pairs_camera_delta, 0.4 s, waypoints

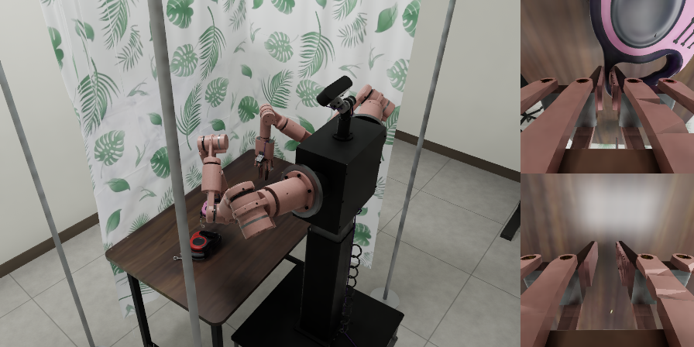R 15 12 2105, -3 85 52, -84 -30 44, 22. L -142 124 1855, 20 70 68, -78 -31 55, 7. Camera 1295, 0 -83 -56

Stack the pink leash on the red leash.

R: position x=+0 y=+0 z=+0 rotation rx=+0.0 ry=+0.0 rz=+0.1 grip=+2 | L: position x=-72 y=+58 z=-102 rotation rx=+0.3 ry=+4.2 rz=+7.0 grip=-7
